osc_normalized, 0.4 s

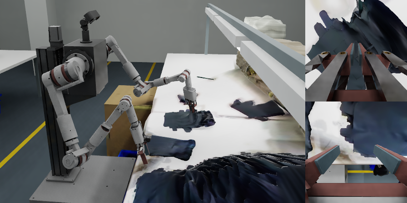R 397 -410 89, 29 -2 -96, 1 -100 3, 78. L 628 306 74, 15 30 -94, 79 -61 -7, 9. Camera 563 -1713 872, -10 93 -34, 99 11 0

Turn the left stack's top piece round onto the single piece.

[0.000, 0.000, 0.000, 0.000, 0.000, 0.000, -1.00, -0.257, 0.004, 0.289, 0.054, 0.085, 0.011, 1.00]
